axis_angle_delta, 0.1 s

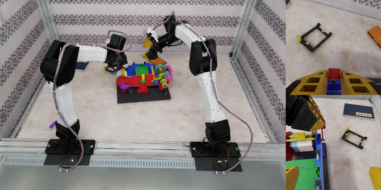R 470 -2 185, 1 85 -52, 100 1 3, 88. L 435 133 146, 78 -3 -63, 12 -97 19, 13. Camera -534 -14 820, 73 2 -69, 2 -100 0

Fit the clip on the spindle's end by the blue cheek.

right position: 0.0 0.0 0.0; gripper: 8.8
left position: -0.1 0.0 -0.4; rotation: -0.65 0.38 0.66 0.9; gripper: 0.0
